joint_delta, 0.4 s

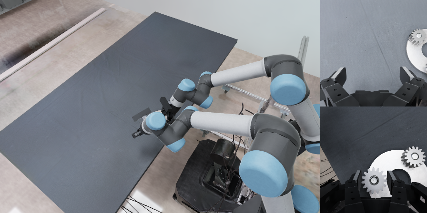R joints -165 -46 82 -146 -72 -40, 707 150 67, 24 38 -90, 84 -54 0, 40. L joints -184 -58 93 -151 -97 15, 747 301 132, 42 -15 -90, -35 -94 0, 85. Camera 368 709 1081, 33 -50 -80, -84 -55 0

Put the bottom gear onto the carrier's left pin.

R500511503490500500460 L500500500500500500499
